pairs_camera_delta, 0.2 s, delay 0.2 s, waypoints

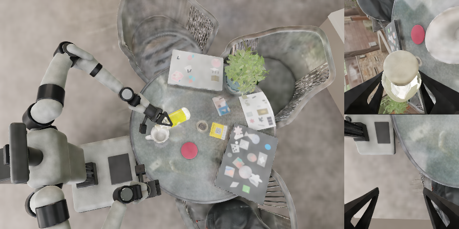R -121 345 1189, -2 26 97, 98 -19 7, 89. L -20 41 1245, 75 54 38, -38 -12 92, 61. Camera 1404, 0 -25 -97

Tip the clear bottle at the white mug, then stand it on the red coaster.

L: position x=-3 y=+12 z=-6 rotation rx=+2.0 ry=+2.9 rz=+1.8 grip=-15
